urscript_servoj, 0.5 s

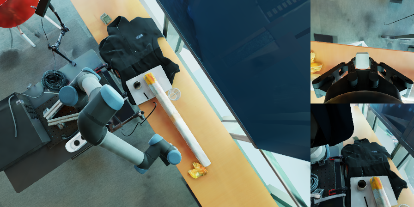R joints -252 -49 86 -126 -89 102, 347 -613 79, 1 1 -100, -12 99 1, 40. Camera 367 -390 1302, 5 8 -100, 85 -53 0
servoj([-4.3934, -0.8550, 1.4971, -2.2064, -1.5566, 1.7726])
rq_move(134)

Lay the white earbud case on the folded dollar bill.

servoj([-4.2427, -0.9585, 1.2863, -1.8675, -1.3576, 2.1138])
rq_move(254)
